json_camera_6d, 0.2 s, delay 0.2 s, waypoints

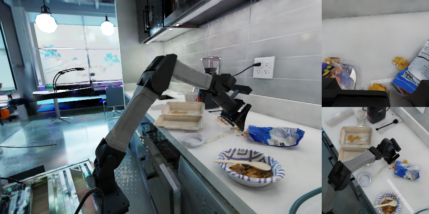R 342 89 721, 75 59 30, 21 22 -95, 58. Camera 283, -4 -97 -23
{"arm": {"position": [0.342, 0.089, 0.721], "rotation": [0.631, -0.775, -0.041, 0.206, 0.218, -0.954], "gripper": 0.058}}

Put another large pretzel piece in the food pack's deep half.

{"arm": {"position": [0.342, 0.089, 0.721], "rotation": [0.631, -0.775, -0.035, 0.210, 0.213, -0.954], "gripper": 0.039}}
